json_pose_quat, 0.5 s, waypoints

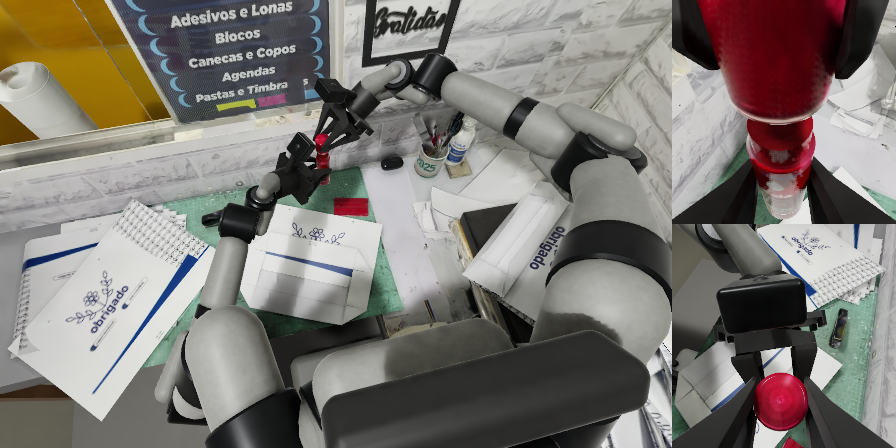R 474 -2 376, -25 78 -58, 96 30 -1, 29. L 474 -1 289, 41 -83 -39, -90 -43 -2, 29. Camera 23 81 953, 42 -10 -90, -24 -97 0
{"right": {"position": [0.474, -0.002, 0.376], "rotation": [0.371, -0.529, -0.714, -0.269], "gripper": 0.029}, "left": {"position": [0.474, -0.001, 0.289], "rotation": [0.287, 0.701, -0.449, 0.473], "gripper": 0.029}}

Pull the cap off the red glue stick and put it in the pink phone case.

{"right": {"position": [0.427, -0.084, 0.490], "rotation": [0.383, -0.475, -0.754, -0.242], "gripper": 0.016}, "left": {"position": [0.474, 0.009, 0.268], "rotation": [0.279, 0.722, -0.440, 0.455], "gripper": 0.015}}
